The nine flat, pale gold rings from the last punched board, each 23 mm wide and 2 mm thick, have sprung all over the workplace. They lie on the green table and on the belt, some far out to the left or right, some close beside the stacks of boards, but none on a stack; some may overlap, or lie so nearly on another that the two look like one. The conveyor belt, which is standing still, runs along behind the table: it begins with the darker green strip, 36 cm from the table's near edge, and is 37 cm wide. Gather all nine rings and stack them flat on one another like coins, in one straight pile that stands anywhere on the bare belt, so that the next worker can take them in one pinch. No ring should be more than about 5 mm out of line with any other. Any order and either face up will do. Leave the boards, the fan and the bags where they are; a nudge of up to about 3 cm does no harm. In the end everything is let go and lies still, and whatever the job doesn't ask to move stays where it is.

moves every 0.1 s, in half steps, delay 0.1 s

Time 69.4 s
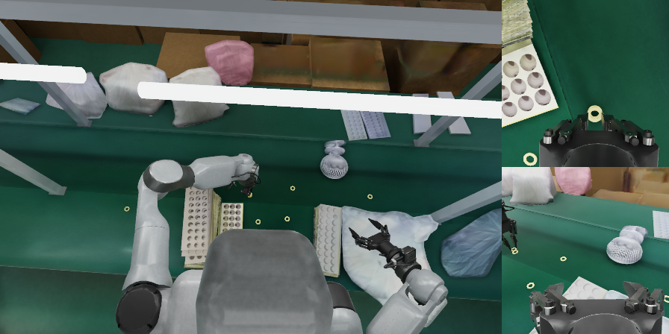C564 R609766314468556577592499539090e574746191 L502816363505600497537501593022e433691328

L502516502
L500510502e512494501
L500504500e510490504
L498498504
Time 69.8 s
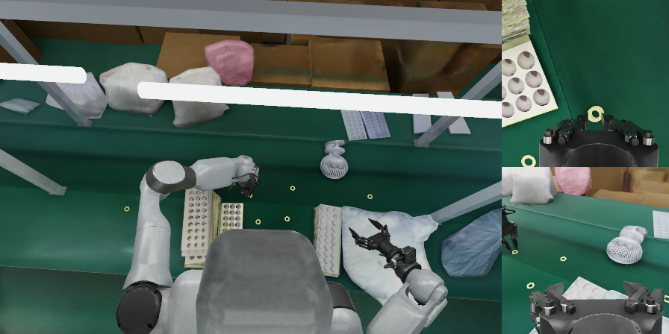C564 R609766314468556577592499539090e574746191 L502818363505600497537501593022e434692328

hold
hold
hold
L500500502500500500514
L500500502500500500509
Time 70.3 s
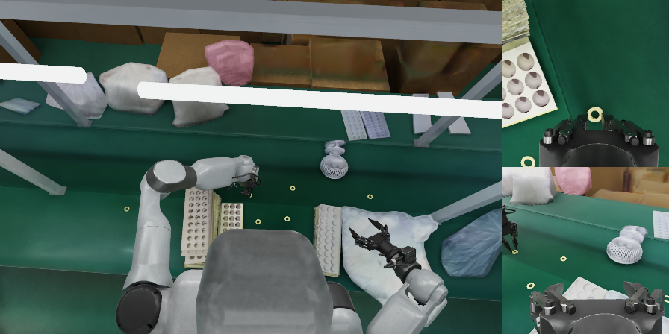C564 R609766314468556577592499539090e574746191 L502818363505600497537501593024e434691328

L500500500500500500505
hold
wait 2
L500498500500500500508
L500494500500500500508
